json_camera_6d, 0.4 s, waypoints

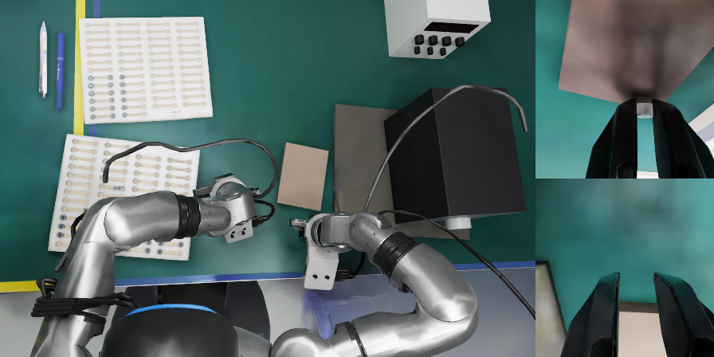R 76 106 808, -17 18 97, -98 -11 -15, 18. L -91 13 836, -26 -17 95, -94 26 -22, 8. Camera 846, 17 -17 -97
{"right": {"position": [0.076, 0.106, 0.808], "rotation": [-0.079, 0.978, -0.193, -0.982, -0.109, -0.154], "gripper": 0.018}, "left": {"position": [-0.091, 0.013, 0.836], "rotation": [0.213, 0.951, 0.225, -0.941, 0.261, -0.215], "gripper": 0.008}}

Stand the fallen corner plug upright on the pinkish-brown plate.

{"right": {"position": [0.076, 0.105, 0.808], "rotation": [-0.090, 0.976, -0.197, -0.982, -0.121, -0.148], "gripper": 0.020}, "left": {"position": [-0.091, 0.013, 0.838], "rotation": [0.213, 0.951, 0.225, -0.939, 0.263, -0.223], "gripper": 0.000}}
